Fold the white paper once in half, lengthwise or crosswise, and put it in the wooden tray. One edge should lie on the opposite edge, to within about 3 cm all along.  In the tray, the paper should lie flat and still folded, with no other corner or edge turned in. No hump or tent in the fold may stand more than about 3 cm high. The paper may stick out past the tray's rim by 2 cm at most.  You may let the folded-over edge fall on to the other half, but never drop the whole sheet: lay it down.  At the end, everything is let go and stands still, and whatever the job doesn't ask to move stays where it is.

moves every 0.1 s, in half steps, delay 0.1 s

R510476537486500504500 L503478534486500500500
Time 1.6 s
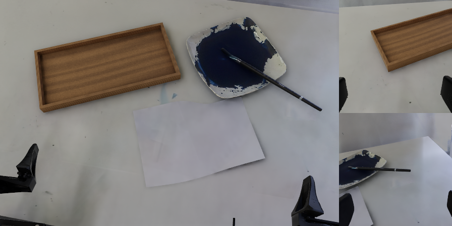C566 R573618268522525594596512474100 L420625289505541591599509491100

R510474541484500504500 L502476542484500500500
R517442572479500505500 L506444578478500501500
R504456566480500515494 L523460561479506497494
R492478556478500528494 L541484542479512493494
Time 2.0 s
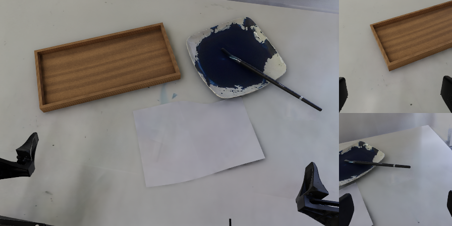C566 R575614276521541589595513471097 L421621297504554584599508490097

R478498544479502535491 L553510516478516491490
R472508541475502538493 L558518508476516489493
R468508543474504540490 L559518505476514491489
R466506545473506538493 L559518503475514494492
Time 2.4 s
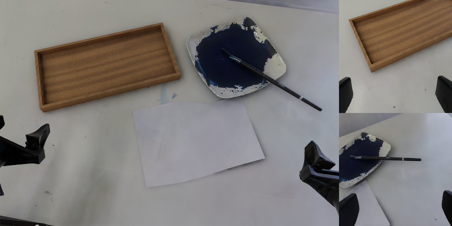C566 R572615283512556582590529467085 L430623299515564575598500480084

R463504550473508538490 L563520501475514496488
R461502552473510538493 L566520498475516498491
R458504555473510536489 L572522495476516500488
R454506557471510535492 L574522495476516502491
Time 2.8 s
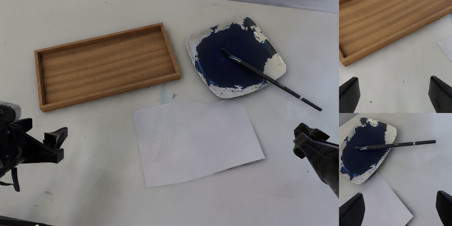C566 R566615292502569572581541457072 L441627298523574563596495471069

R446510561468514533489 L578522493476514502487
R442512561468516533492 L579522490476514504490
R440518561468518529488 L579524484481514505487
R442520559469516525492 L576524481483514507491
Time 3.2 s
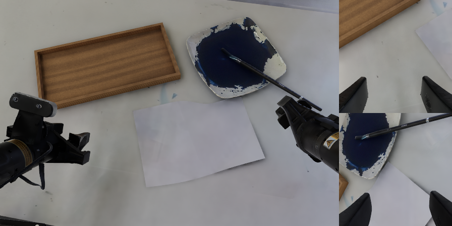C566 R557618302493581558567546442057 L454631296527582550593492463052

R456516543476512518500 L555516486489508506500
R455518539476512516491 L550516484491508507492
R446522542474514518491 L554516482491508507492
R449520538478512515500 L550516484493508507500
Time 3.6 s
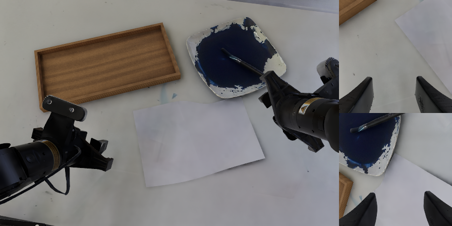C566 R549622310489588546558543431045 L463635293526586543591493459041

R445526537478514513491 L550516482493508507492
R439530537476514514491 L551518478495508507493
R441530535475514512500 L549518479495508507500
R438534531475516510495 L547518477497506507500
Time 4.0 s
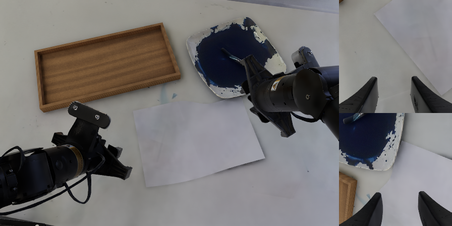C566 R540627317485592536549538421037 L471638289525589539589494454034

R436538530473516510495 L549518475497506507500
R433540528473518510500 L547518475497506507500
R433544524475518508500 L547518473499508506500
R430548520475518506500 L546518471499508508500
